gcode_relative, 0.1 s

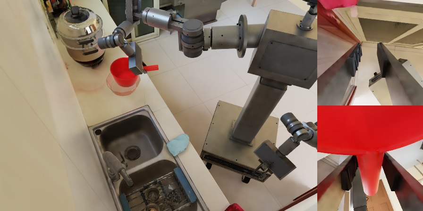R 222 -725 234, -36 25 -90, -87 -44 23, 35. L 552 28 100, 34 -25 -91, -57 -82 1, 24. Base. Camera 1121 -264 1228, -55 -23 -80, -38 92 0

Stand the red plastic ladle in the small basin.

T1 G91 G1 X9.6 Y5.4 Z16.7 A-0.8 B-0.4 C4.1 S0.0
T2 G91 G1 X0.0 Y0.0 Z0.0 A0.0 B0.0 C0.0 S23.9
M100 (base) 0.0 0.0 0.1
